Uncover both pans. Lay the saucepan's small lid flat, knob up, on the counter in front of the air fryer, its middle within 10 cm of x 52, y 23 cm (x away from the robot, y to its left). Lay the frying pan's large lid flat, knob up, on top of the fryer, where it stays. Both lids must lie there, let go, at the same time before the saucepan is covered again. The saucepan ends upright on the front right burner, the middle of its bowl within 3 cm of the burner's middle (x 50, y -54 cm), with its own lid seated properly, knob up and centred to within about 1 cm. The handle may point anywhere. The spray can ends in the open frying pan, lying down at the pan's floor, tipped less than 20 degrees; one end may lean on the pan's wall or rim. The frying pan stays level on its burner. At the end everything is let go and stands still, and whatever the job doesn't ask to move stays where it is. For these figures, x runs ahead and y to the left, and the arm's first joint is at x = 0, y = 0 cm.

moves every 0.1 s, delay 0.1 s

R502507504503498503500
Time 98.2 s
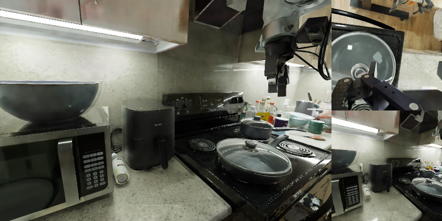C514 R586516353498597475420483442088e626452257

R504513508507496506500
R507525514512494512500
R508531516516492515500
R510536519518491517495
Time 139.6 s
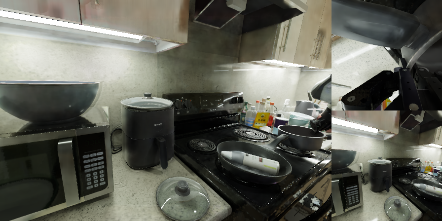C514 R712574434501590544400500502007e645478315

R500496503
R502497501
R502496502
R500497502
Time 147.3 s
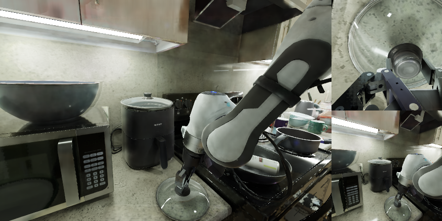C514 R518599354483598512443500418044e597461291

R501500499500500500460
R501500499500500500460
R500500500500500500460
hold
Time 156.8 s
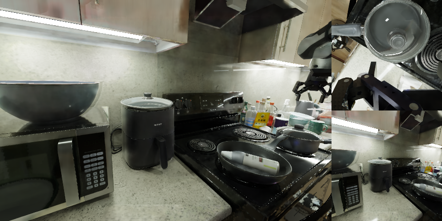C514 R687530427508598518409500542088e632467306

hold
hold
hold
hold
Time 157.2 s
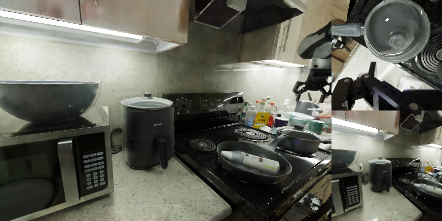C514 R687530427508598518409500542088e632467306

hold
hold
hold
hold
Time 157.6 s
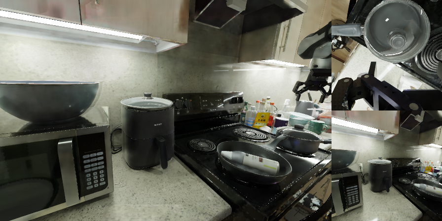C514 R687530427508598518409500542088e632467306

hold
hold
hold
hold
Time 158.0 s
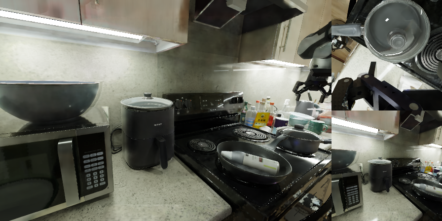C514 R687530427508598518409500542088e632467306

done
